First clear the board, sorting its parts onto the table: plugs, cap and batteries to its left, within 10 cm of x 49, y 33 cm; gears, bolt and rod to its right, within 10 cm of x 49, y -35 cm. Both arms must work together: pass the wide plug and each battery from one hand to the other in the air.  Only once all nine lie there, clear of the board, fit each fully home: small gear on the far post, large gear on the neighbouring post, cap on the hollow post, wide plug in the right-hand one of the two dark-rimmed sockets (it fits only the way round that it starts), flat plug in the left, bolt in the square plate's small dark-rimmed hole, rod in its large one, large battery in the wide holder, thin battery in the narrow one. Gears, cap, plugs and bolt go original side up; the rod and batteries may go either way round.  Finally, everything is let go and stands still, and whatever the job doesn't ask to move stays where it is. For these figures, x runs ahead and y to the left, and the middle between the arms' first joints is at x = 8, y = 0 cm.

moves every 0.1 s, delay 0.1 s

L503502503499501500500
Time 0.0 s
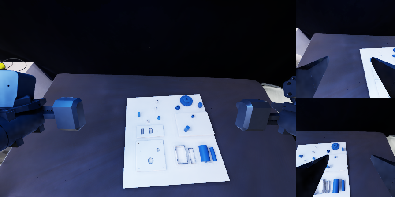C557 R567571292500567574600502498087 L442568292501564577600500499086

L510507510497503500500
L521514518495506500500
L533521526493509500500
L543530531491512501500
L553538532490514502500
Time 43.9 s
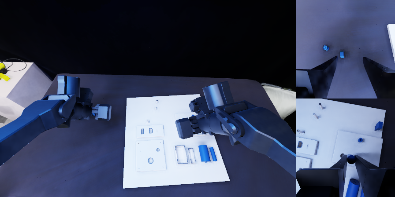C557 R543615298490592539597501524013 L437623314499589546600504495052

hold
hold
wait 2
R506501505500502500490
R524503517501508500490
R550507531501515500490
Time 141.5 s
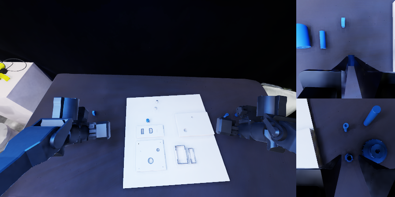C557 R585629296508592539598500480035 L438625293496592540600500510009

hold
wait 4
L506499503
L522499509499501499492
L543499515
L564500516498500499492
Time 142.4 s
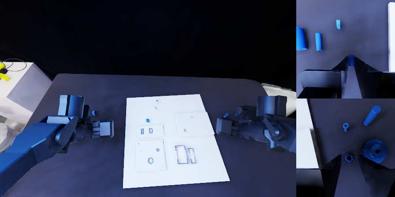C557 R585629296508592539598500480035 L447625296497592540600500508009

L579500514
L588501507500501500492
L590503498
L582504490501501500492
L566503487
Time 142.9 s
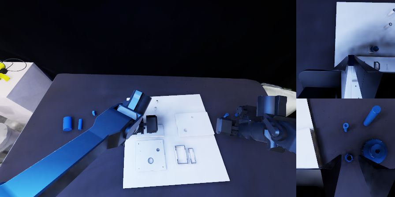C557 R585629296508592539598500480035 L489626298497592539600500506009

L541502491501500499492
L516501496
L502500500
hold
hold
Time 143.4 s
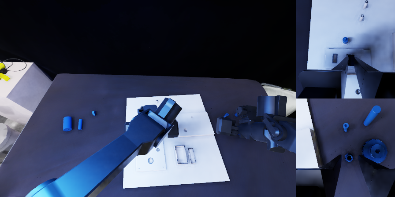C557 R585629296508592539598500480035 L499627296498592540600499507009

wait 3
L499502499
L499503499
L499504499
L500504500
L500503500
L500503500
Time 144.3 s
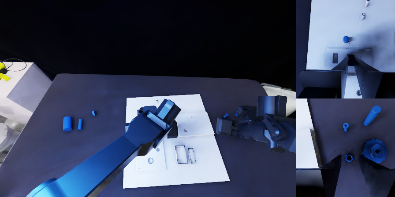C557 R585629296508592539598500480035 L499628295498591540600499507009

L500503500
L500505499
L501505500
L500506500
L500505500
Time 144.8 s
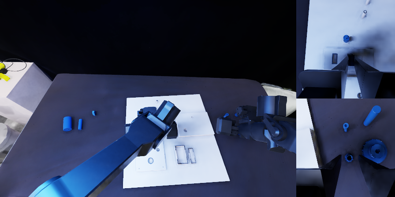C557 R585629296508592539598500480035 L499630295498592540600499507009

L500505500
L500505500
L500503499
hold
hold
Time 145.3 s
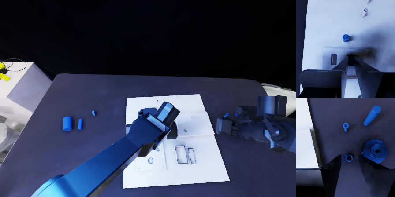C557 R585629296508592539598500480035 L499631295498591541600499507009

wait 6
L500500500500500501514
L500498500500500501513
L500498500500500500512
hold
L500490500
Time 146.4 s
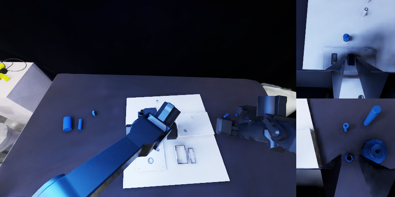C557 R585629296508592539598500480035 L499631295497591541600500507021

L500482499
L489476504500500500508
L477475508500501500508
L483485506
L495494502
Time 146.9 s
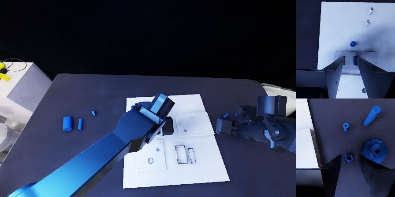C557 R585629296508592539598500480035 L492622298497591541600501506029

L502499499
hold
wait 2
L496500503
L484502511
L468504520499500500500
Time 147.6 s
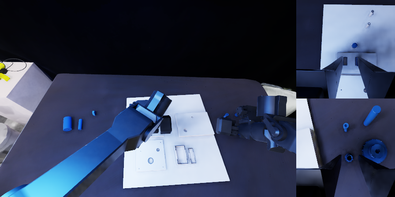C557 R585629296508592539598500480035 L491622299498591540600500506029

L453504527498500501500
L441506530
L432505530
L425506526
L423505520
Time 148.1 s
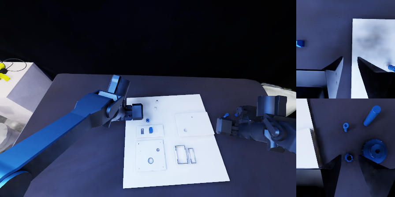C557 R585629296508592539598500480035 L460625312497592538600500507029

L428504514502501500500
L437504509
L451503505502501501500
L470501502
L489501500
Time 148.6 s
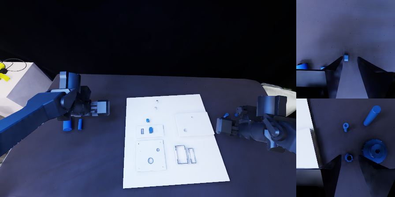C557 R585629296508592539598500480035 L431626317497591541600501506029

hold
hold
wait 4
L501504501
L502509502
L501513501
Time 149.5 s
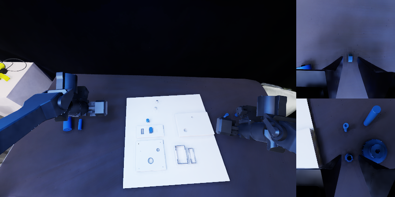C557 R585629296508592539598500480035 L432628317497591541600501505029

L501513500
L500511500
L500506500
L500502500
L500501500500501500471
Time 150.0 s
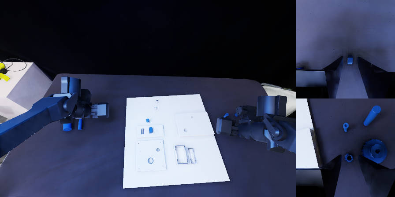C557 R585629296508592539598500480035 L432632317497591540600500505029

L500500500500501500471
L500500500500500500486
L500500500500500500494
L500500500500500500494
L500500500500500500494
L500495500
L500490500
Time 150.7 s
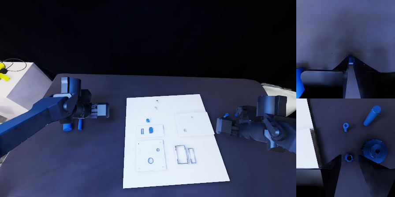C557 R585629296508592539598500480035 L432632317498592540600500505006

L512482496
L523478491
L518484493
L505495497
L498500500
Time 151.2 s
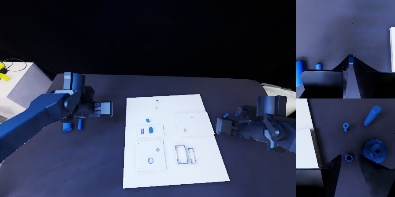C557 R585629296508592539598500480035 L438625315498591540600500505006

hold
hold
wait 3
L507500499
L524501496499500499494
L547503491
